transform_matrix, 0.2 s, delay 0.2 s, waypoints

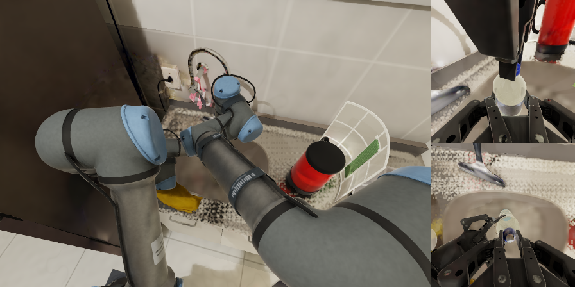R 619 80 96, 9 0 -100, 10 -100 1, 28. L 623 86 31, 47 -78 -40, -87 -49 -7, 51. Camera 152 3 792, 53 13 -84, 24 -97 0
right matrix: 0.992 0.098 0.085 0.619 0.098 -0.995 0.002 0.080 0.085 0.006 -0.996 0.096; gripper: 0.028
left matrix: 0.137 -0.870 0.474 0.623 -0.383 -0.488 -0.785 0.086 0.914 -0.074 -0.400 0.031; gripper: 0.051

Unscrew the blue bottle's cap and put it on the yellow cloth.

right matrix: 0.558 0.825 0.083 0.619 0.828 -0.561 0.002 0.081 0.048 0.067 -0.997 0.103; gripper: 0.000
left matrix: 0.131 -0.873 0.470 0.623 -0.381 -0.482 -0.789 0.085 0.915 -0.076 -0.395 0.033; gripper: 0.011
